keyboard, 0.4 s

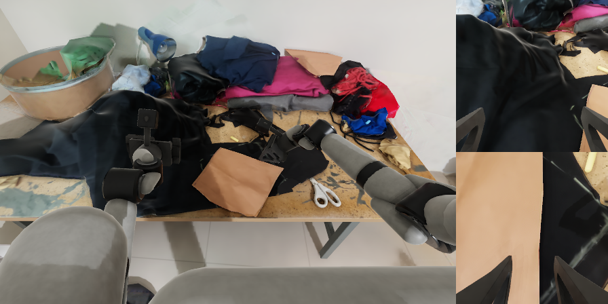R 127 577 543, -55 80 24, 40 0 92, 38. L -191 442 468, 2 40 92, 100 6 -5, 89. Base. Camera 633, 0 72 69, 100 0 0

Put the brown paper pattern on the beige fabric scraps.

R> x1 B 19 6 0.0
